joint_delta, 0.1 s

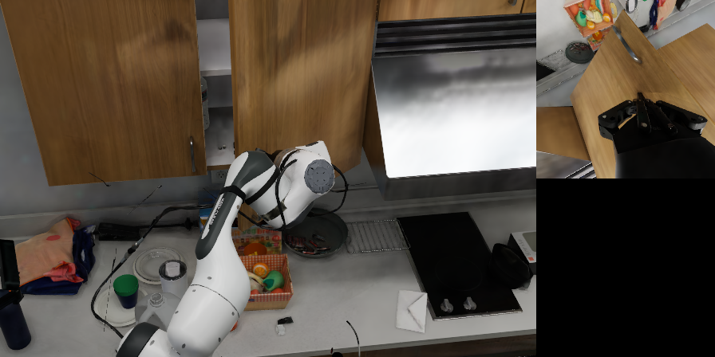R joints 17 -37 -36 -107 26 116 -21, 470 -158 701, 73 45 -51, -18 85 49, 0. Camera -816 -408 1701, 76 15 -63, 19 -98 0

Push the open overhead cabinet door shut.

R500510532479512544524500
